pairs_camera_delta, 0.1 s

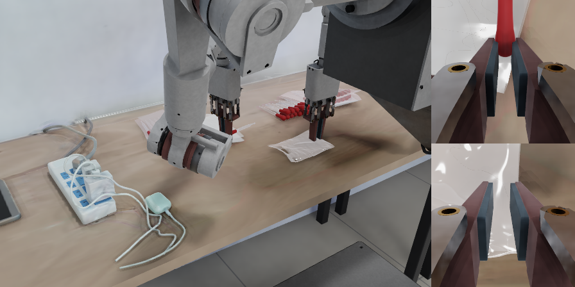R 261 -25 1109, 0 87 49, 86 -25 44, 12. L 27 -29 1104, 6 85 53, 71 34 -62, 9. Camera 569, -1 -86 -50

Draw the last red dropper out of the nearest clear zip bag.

R: position x=+0 y=+0 z=+0 grip=+1 | L: position x=-1 y=-19 z=+36 rotation rx=-0.6 ry=-10.6 rz=-5.7 grip=-5
